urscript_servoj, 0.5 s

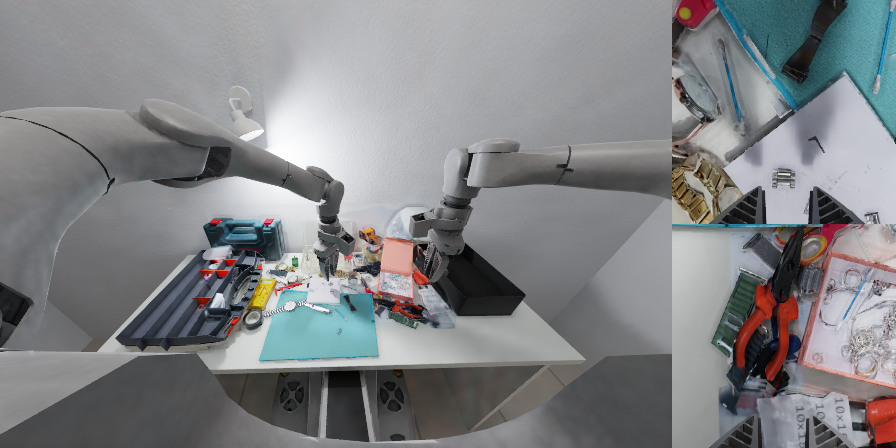R joints 18 -68 -106 -124 11 -57 78, 189 -269 155, 0 0 -100, 100 -4 0, 26. L joints -18 17 125 -81 -27 15 -61, 280 48 61, 0 0 -100, -78 62 0, 26. Base. Camera -238 24 585, 86 0 -50, 0 -100 0
servoj([0.3149, -1.1942, -1.8534, -2.1707, 0.1904, -0.9907, 1.3678]) # right
rq_move(199) # right
servoj([-0.3158, 0.2933, 2.1808, -1.4054, -0.4687, 0.2618, -1.0648]) # left
rq_move(199) # left
set_base([0.000, 0.000, 0.0000])

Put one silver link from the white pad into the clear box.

servoj([-0.3191, 0.2719, 2.2028, -1.3807, -0.4803, 0.2296, -1.0473]) # left
